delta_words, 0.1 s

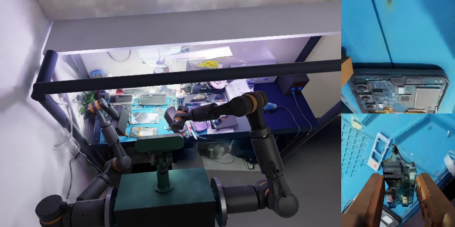R -17 1048 566, -21 96 20, 53 28 -80, 18. L -273 1093 581, 26 97 -1, 10 -1 99, 72. Camera 1111, -2 85 53, 100 2 0

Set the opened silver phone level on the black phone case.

R left 1 up 1 away 2 tipaway 0 close 5 L right 2 tipaway 0
